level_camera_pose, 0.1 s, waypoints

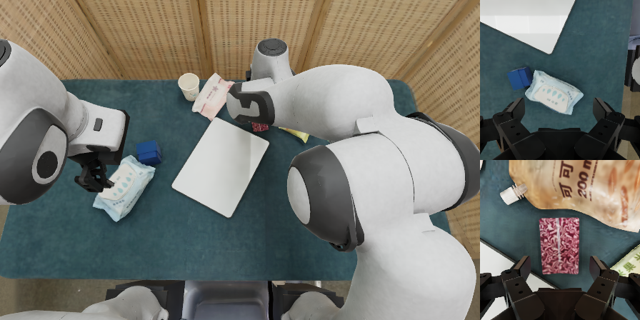R 81 815 469, 0 100 0, 99 0 15, 73. L -268 548 199, 0 100 1, -5 1 -100, 85. Camera 859, 1 93 36, 100 -1 0
R520704367500600500599500515073 L433637300500600501495501400085

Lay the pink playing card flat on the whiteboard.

R520708370501600500598499518073
